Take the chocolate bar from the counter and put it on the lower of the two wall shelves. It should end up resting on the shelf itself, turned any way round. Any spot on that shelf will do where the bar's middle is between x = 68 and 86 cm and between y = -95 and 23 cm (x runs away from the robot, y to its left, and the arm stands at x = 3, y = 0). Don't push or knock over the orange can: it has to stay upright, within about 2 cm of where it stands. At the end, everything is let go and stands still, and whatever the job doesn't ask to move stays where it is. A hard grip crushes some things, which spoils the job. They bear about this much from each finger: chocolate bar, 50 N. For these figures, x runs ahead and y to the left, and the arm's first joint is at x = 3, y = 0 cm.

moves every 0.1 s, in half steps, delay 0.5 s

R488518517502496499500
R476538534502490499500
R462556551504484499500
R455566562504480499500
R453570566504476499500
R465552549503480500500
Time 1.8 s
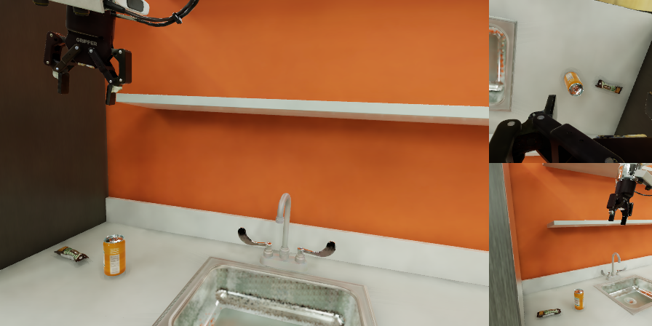C509 R425499384483598513402482505087e415443257

R466550550504480502500
R463550553506476501500
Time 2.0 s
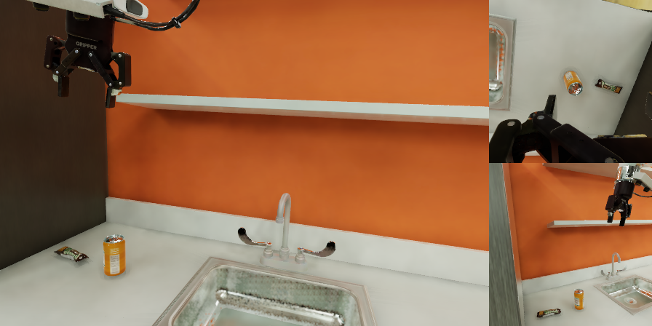C509 R423501386484598514402483504087e416442259

R458558559508474501500
R464548547506478501500
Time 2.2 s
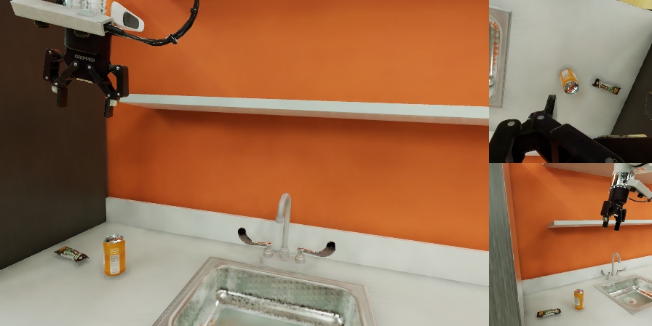C509 R420506391484598514401484499087e417441262

R462552548506476501500
R462552551506474501500
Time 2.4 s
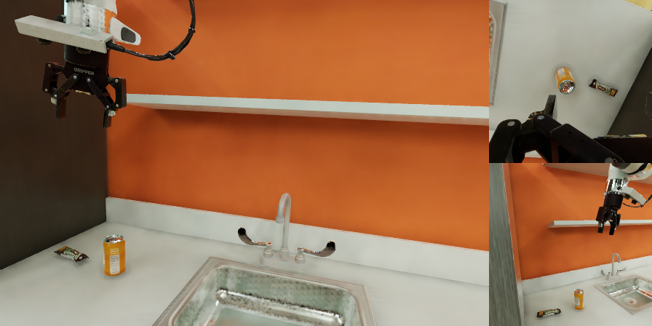C509 R417511394484598513401484495087e418439266

R458560559507470499500
R466548548506476501500
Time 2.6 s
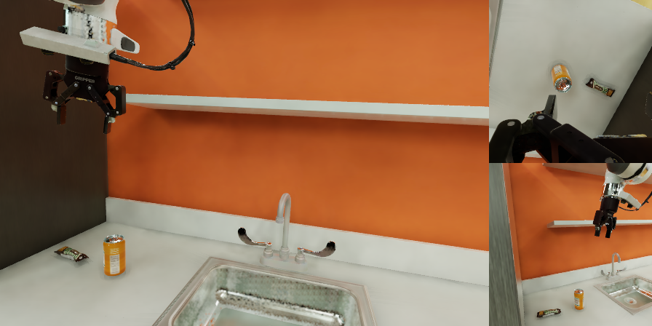C509 R415514398483598513402484490087e419438269

R465552549506476501500
R463552553506472501500
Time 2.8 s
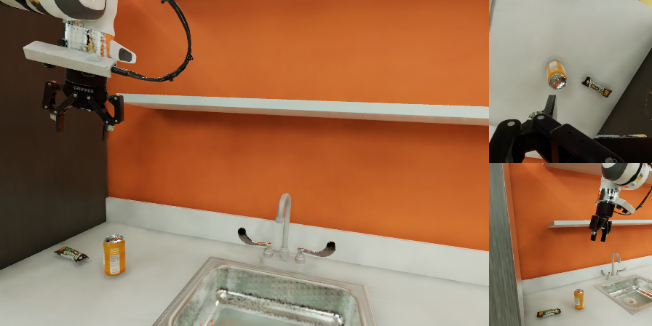C509 R412519401483598513402485484087e419437273

R458558562508468501500
R464544552506474501500
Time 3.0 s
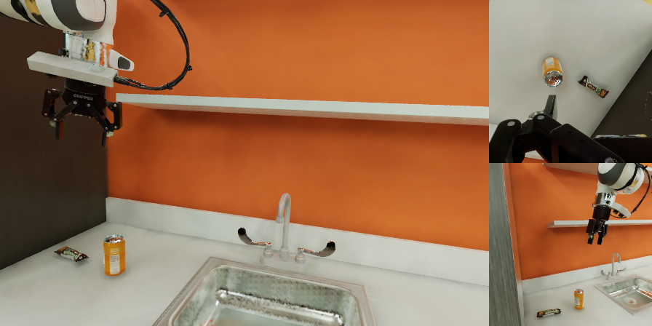C509 R410522405482597514403486478087e419436277

R464548557506474501500
R462550561506472501500
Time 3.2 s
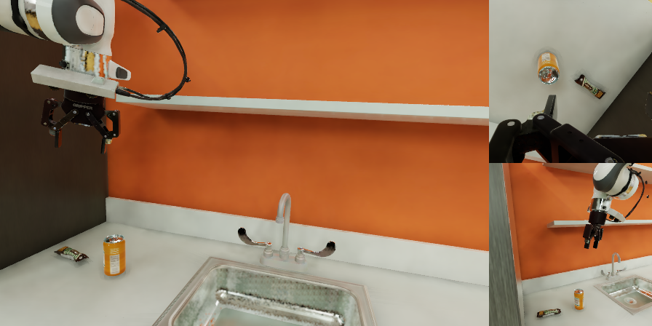C509 R407527408482597514405486473087e420435282

R457556568508468501500
R465546556506474501500
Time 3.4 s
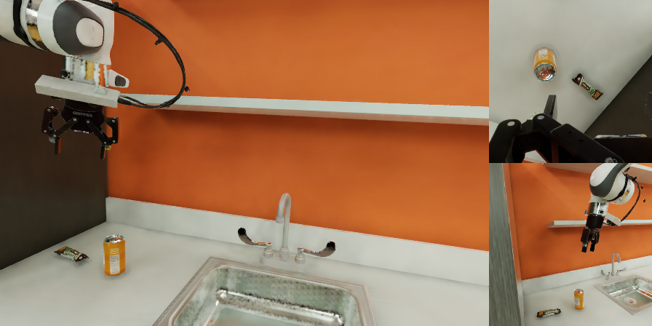C509 R406530410482597514406487469087e420434285

R464550557506474501500
R462554561507472499500
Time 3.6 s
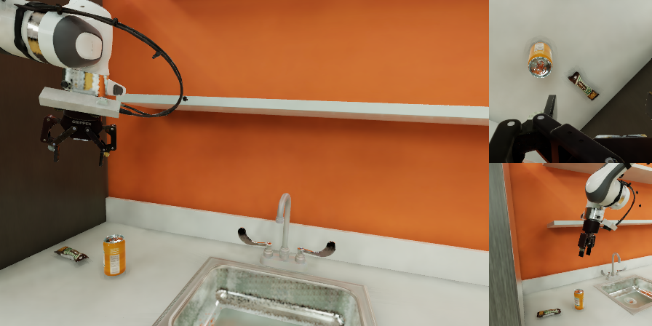C509 R403536414481597514409488461087e420434291

R457560565508468501500
R464548554506474501500
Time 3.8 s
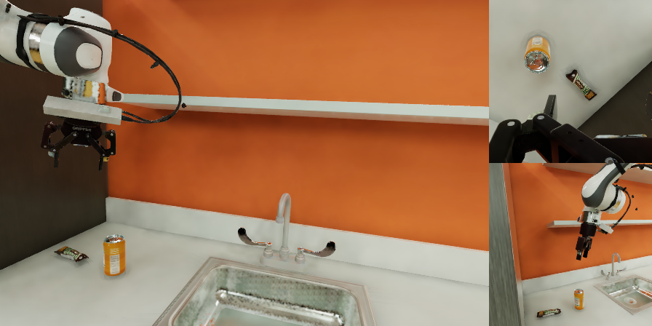C509 R401538416481597514411488457087e419434295

R464554557506474501500
R464556560507474502500
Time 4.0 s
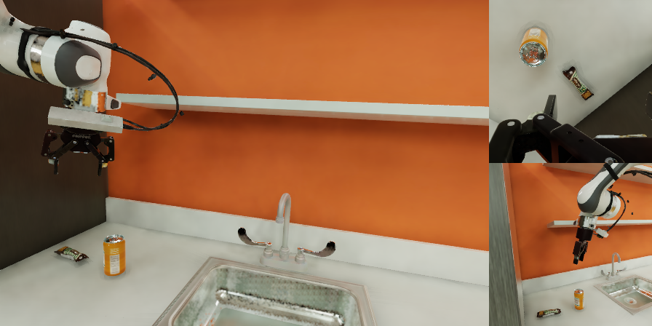C509 R398543419480597514414489450087e419434300

R459564567508470501500
R465552556507476502500
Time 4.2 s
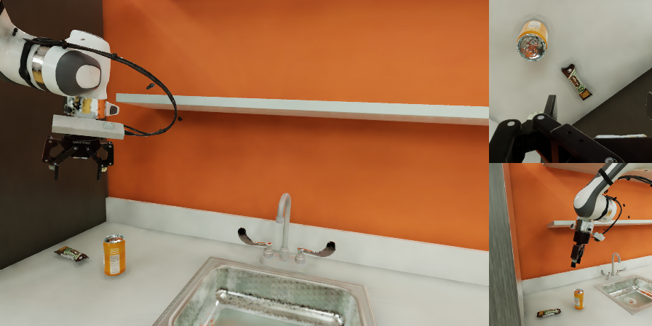C509 R396548423480597514418491444087e418435307

R465556556506476501500
R464560557507474499500
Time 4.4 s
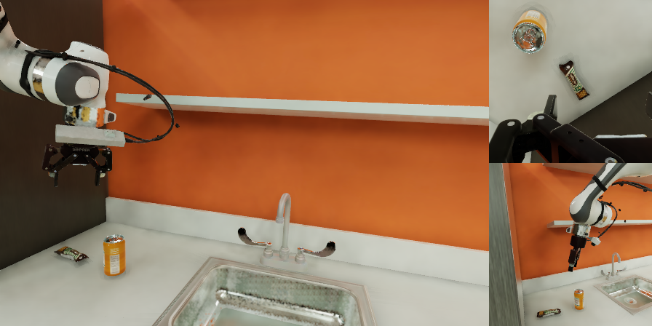C509 R393553426480597513422492439087e417436312

R460568563508472501500
R466554553507478502500
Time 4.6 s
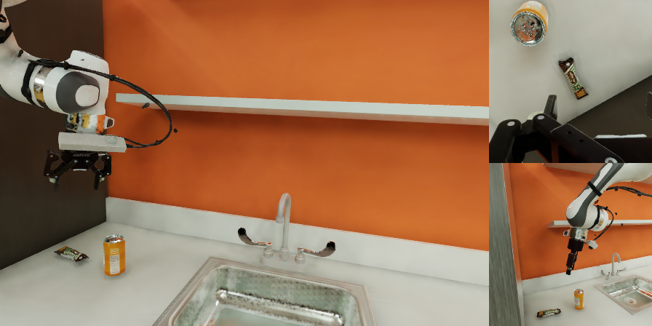C509 R391557429479597513425493434087e416437317

R466560553507478502500
R467564555507478502500
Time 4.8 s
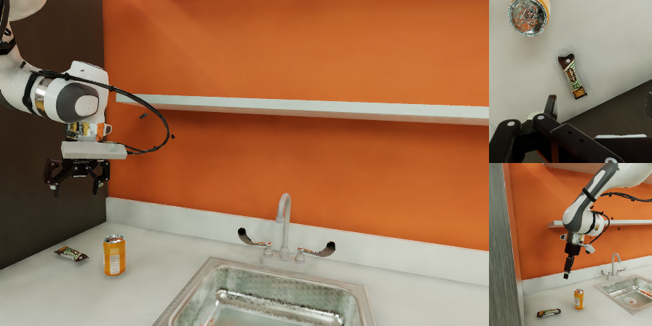C509 R389562432478597513429494430087e415439322

R464572557508476501500
R470558549507482502500
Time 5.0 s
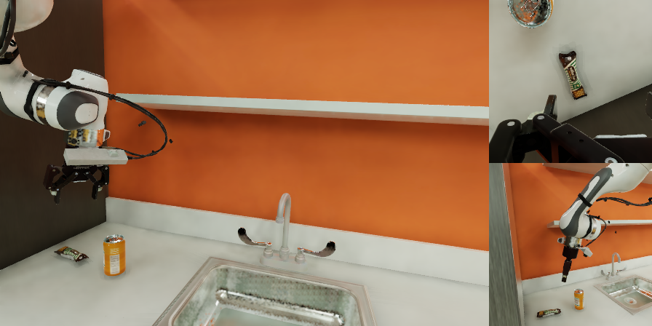C509 R387565434479597512432494427087e414440326

R472560545506482501500
R477556542504484502500
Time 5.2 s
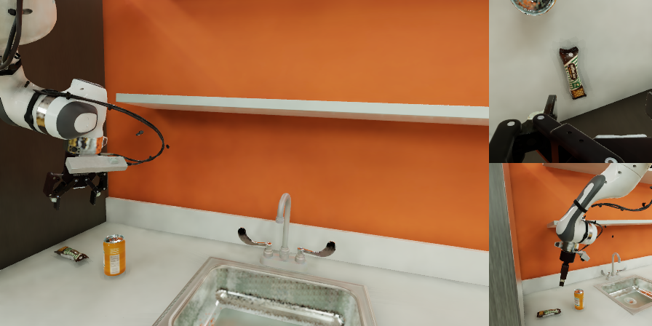C509 R384571437478597512438496422087e413444332

R478552540505484503500
R480544536505486503500
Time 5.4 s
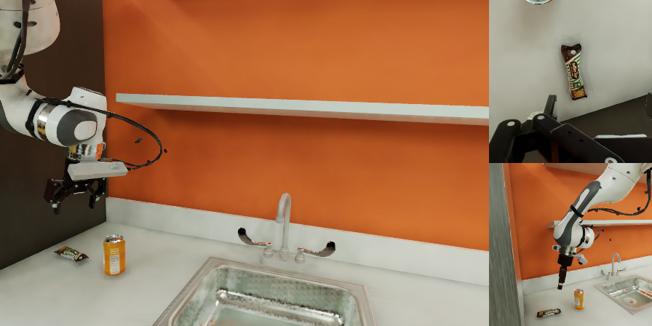C509 R382575440478597512442497419087e412446337

R485538533505490503500
R487530528505492503500
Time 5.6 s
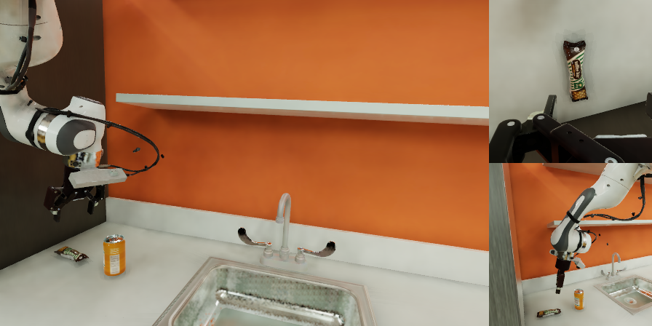C509 R380581442478597512445498416087e411449341

R490524526505494503500
R492520522504494502500
